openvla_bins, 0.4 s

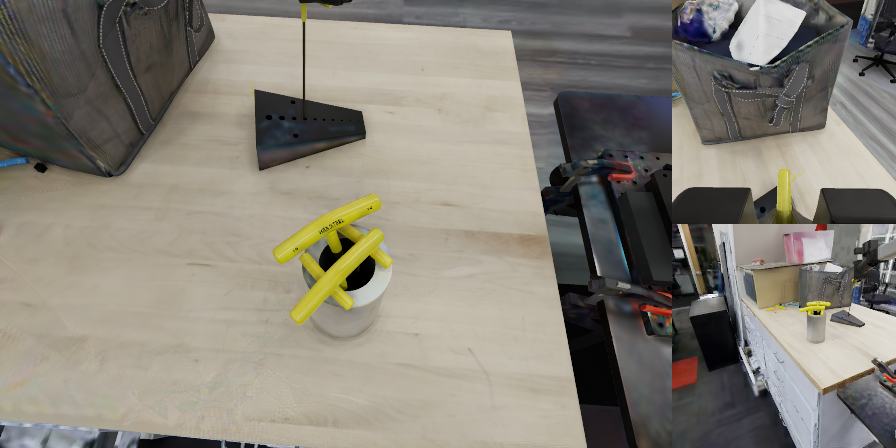R -35 -288 505, -81 -17 56, 46 -78 42, 10. Camera 574, 1 -46 -89

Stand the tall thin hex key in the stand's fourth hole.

128 130 133 127 129 127 0
